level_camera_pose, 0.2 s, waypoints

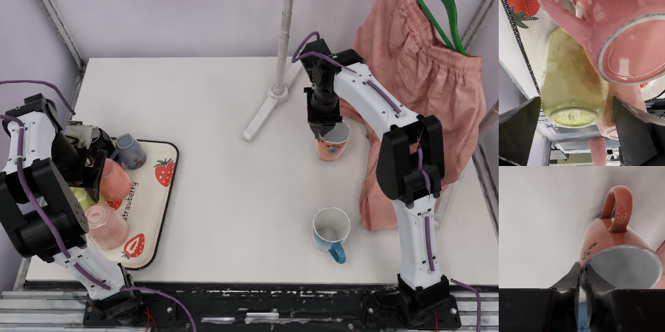R 149 854 584, -1 98 22, 100 1 -1, 6. L -420 847 415, 1 100 -1, 99 -1 -10, 83. Camera 948, -2 87 50, 100 3 0
R537713396499598522600501499006 L395712354501600499599499490083

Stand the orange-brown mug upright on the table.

R537715395500598521600501498000 L395714355501600499600499491079
